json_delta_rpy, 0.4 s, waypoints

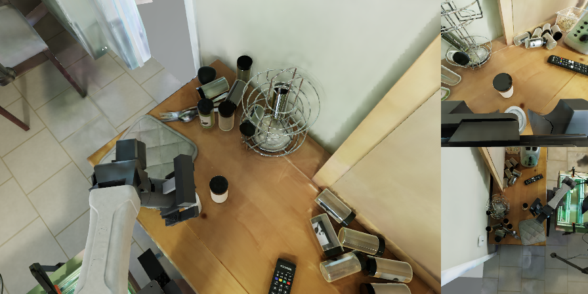R 221 161 61, 65 -40 -65, -54 -84 -2, 64. Camera 171 -14 732, 26 32 -91, 77 -64 -1

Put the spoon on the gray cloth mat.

{"arm": {"position": {"x": -2.5, "y": -4.2, "z": -1.6}, "rotation": {"roll": -0.8, "pitch": 0.7, "yaw": 0.1}, "grip": 0.85}}
